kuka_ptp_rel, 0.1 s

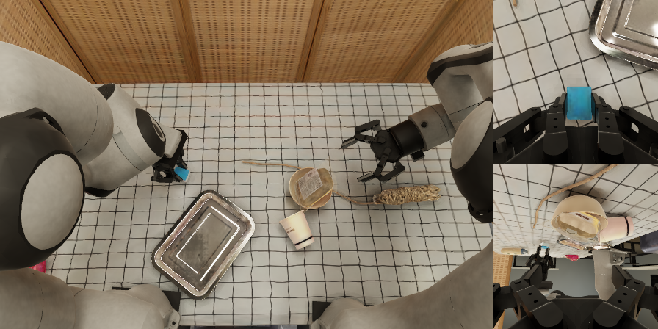R joints -3 19 -20 -129 44 88 -27, 378 -235 153, -33 83 -45, -92 -38 -2, 85. L joints -4 7 1 -155 -40 152 93, 365 208 44, -9 -29 -95, -97 24 1, 28. Camera 62 5 866, 38 2 -93, 7 -100 1

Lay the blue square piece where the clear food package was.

R: GRIP(85.0)
L: PTP_REL {A1 -0.06, A2 -0.02, A3 -0.03, A4 -0.03, A5 -0.19, A6 0.09, A7 0.10}
L: GRIP(64.5)
